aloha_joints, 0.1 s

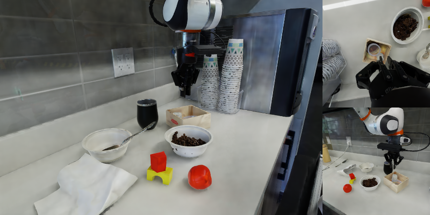R joints 16 8 -33 -130 8 137 -17, 513 -142 151, 1 3 -100, 10 99 3, 22. Camera 89 454 339, 64 -70 -32, -74 -67 -4
[0.286, 0.136, -0.570, -2.270, 0.148, 2.395, -0.304, 0.26]

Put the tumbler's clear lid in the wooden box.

[0.288, 0.139, -0.575, -2.267, 0.145, 2.392, -0.302, 0.26]
